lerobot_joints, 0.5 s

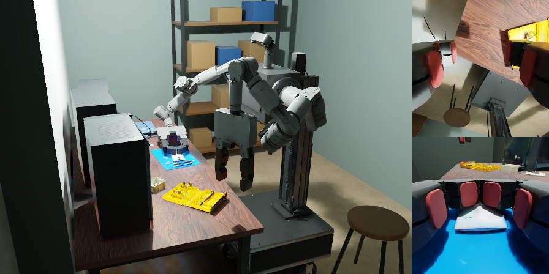R joints -33 57 -34 -19 28 -95 46, 421 -235 35, 12 98 -16, 99 -13 -1, 2. L joints -160 -55 129 -105 -82 131 -85, 379 458 174, -1 -1 -100, 39 -92 1, 106. Camera 935 1680 852, -32 -88 -34, -94 34 0
{"right_j1.pos": -33.2, "right_j2.pos": 57.2, "right_j3.pos": -34.4, "right_j4.pos": -19.4, "right_j5.pos": 28.3, "right_j6.pos": -94.9, "right_j7.pos": 46.1, "right_grip.pos": 1, "left_j1.pos": -160.0, "left_j2.pos": -55.2, "left_j3.pos": 129.4, "left_j4.pos": -104.7, "left_j5.pos": -81.6, "left_j6.pos": 130.7, "left_j7.pos": -85.1, "left_grip.pos": 100}

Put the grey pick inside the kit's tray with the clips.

{"right_j1.pos": -27.4, "right_j2.pos": 53.4, "right_j3.pos": -37.0, "right_j4.pos": -28.5, "right_j5.pos": 28.2, "right_j6.pos": -91.3, "right_j7.pos": 46.1, "right_grip.pos": 58, "left_j1.pos": -160.0, "left_j2.pos": -55.2, "left_j3.pos": 129.4, "left_j4.pos": -104.7, "left_j5.pos": -81.6, "left_j6.pos": 130.7, "left_j7.pos": -85.1, "left_grip.pos": 100}
